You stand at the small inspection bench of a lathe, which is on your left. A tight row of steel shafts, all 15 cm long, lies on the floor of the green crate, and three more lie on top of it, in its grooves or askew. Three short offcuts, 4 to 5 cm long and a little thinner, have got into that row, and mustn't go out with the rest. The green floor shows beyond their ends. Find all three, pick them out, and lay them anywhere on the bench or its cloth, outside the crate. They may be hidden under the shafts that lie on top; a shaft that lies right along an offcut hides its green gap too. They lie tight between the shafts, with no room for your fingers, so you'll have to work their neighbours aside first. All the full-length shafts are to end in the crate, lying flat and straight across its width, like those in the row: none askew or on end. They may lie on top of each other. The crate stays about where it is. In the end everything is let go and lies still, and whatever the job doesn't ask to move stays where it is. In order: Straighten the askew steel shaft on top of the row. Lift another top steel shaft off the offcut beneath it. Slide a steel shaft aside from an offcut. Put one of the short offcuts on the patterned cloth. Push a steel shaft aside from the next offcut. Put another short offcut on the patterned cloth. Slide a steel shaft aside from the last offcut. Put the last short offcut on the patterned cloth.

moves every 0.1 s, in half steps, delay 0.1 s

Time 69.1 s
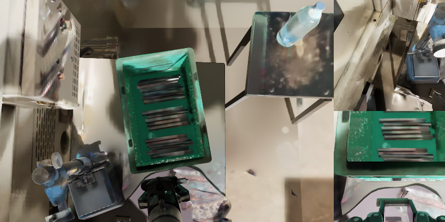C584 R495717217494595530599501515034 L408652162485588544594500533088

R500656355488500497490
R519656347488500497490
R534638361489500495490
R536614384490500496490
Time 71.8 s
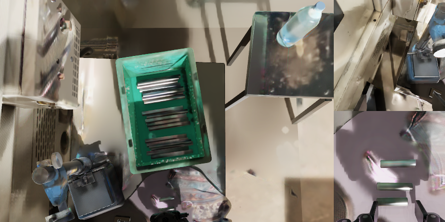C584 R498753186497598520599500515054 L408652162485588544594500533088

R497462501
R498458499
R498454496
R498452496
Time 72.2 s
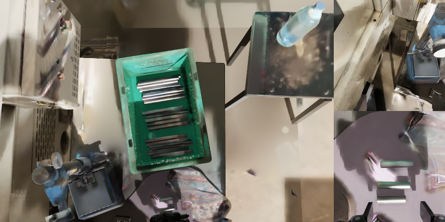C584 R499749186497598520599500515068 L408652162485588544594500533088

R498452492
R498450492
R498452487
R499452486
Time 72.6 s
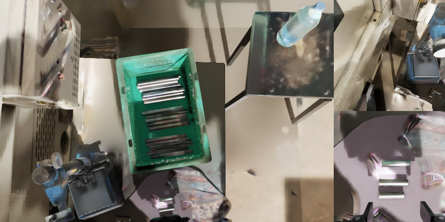C584 R499744185497598520599500515068 L408652162485588544594500533088

R498454485
R498458485
R498464487
R498470487
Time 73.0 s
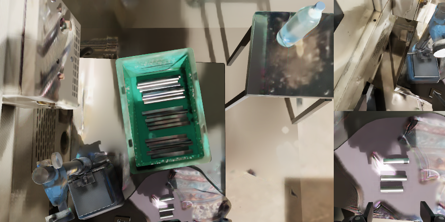C584 R498738183497598520599500515068 L408652162485588544594500533088

R498478492
R499486494
R499490497
R498494499
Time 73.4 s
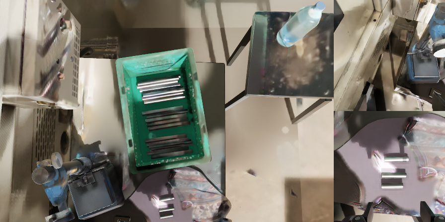C584 R498736182497598520599500515068 L408652162485588544594500533088

R498496499
R497496501
hold
hold
hold
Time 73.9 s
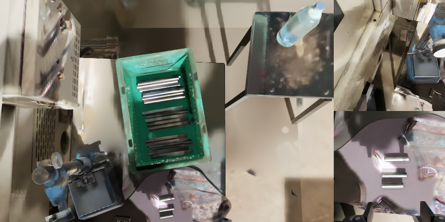C584 R498735182497598520599500515068 L408652162485588544594500533088

hold
hold
hold
hold
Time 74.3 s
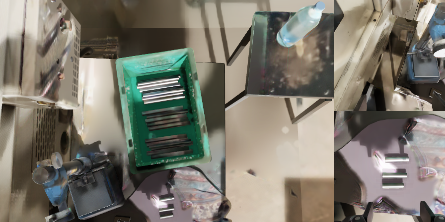C584 R498735182497598520599500515068 L408652162485588544594500533088

hold
hold
hold
hold
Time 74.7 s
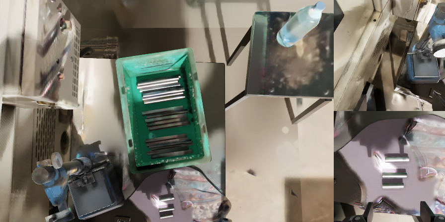C584 R498735182497598520599500515068 L408652162485588544594500533088

hold
hold
hold
hold
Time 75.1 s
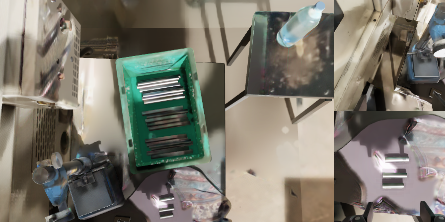C584 R498735182497598520599500515068 L408652162485588544594500533088

done
